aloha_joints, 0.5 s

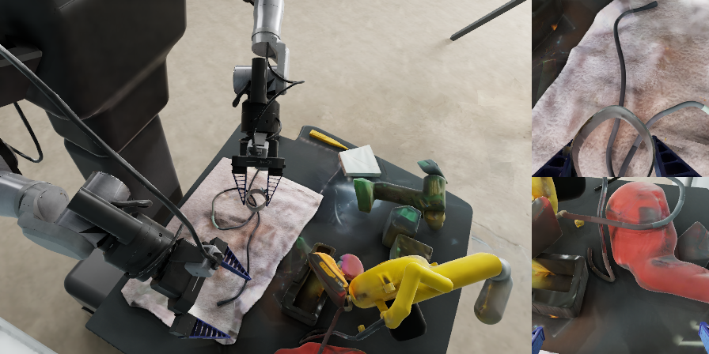R joints 24 -11 7 -136 -13 49 -95, 346 -216 153, 82 13 -56, 15 -99 -1, 103. L joints -22 60 -66 -116 31 15 86, 253 34 80, 29 -74 -60, -93 -37 0, 52. Camera 494 -397 804, -27 55 -79, 90 44 0
[-0.392, 1.041, -1.158, -2.022, 0.534, 0.265, 1.496, 0.50, 0.417, -0.193, 0.114, -2.373, -0.229, 0.852, -1.651, 1.00]

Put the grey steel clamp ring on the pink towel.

[-0.594, 0.908, -1.312, -1.936, 0.623, 0.291, 1.560, 0.11, 0.417, -0.193, 0.114, -2.373, -0.229, 0.852, -1.651, 1.00]
